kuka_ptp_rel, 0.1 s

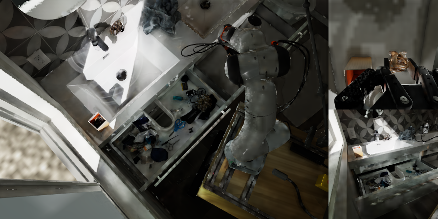R joints -37 34 -26 -117 36 147 19, 273 -530 -97, 9 -1 -100, 95 -30 9, 34. Camera 266 345 1240, 14 -26 -95, -88 -48 0

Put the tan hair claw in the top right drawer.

PTP_REL {A1 -0.83, A2 1.72, A3 1.07, A4 0.81, A5 0.95, A6 1.00, A7 -0.73}
GRIP(0.0)
